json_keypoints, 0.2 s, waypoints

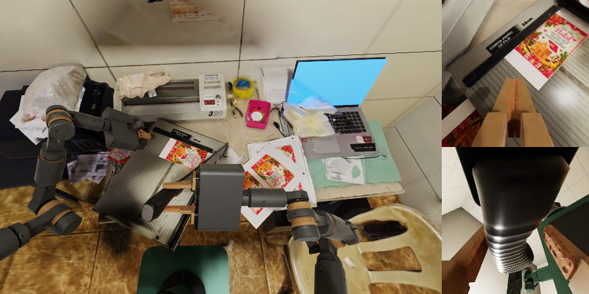R 256 -100 374, -1 99 13, -71 8 -70, 45. L 559 67 138, 24 -59 -77, -93 -36 -1, 0. Camera 137 -203 793, 49 -1 -87, -2 -100 0
{"right": {"points": [257.7, -219.2, 358.8, 279.0, -102.8, 396.8, 233.5, -97.5, 351.3]}, "left": {"points": [530.8, 137.6, 231.3, 550.0, 63.5, 138.3, 568.6, 70.8, 138.5]}}

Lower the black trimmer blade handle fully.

{"right": {"points": [251.3, -216.2, 352.8, 272.0, -99.6, 390.4, 227.1, -94.6, 343.9]}, "left": {"points": [528.4, 133.2, 228.0, 547.1, 58.1, 135.7, 565.8, 65.3, 135.8]}}
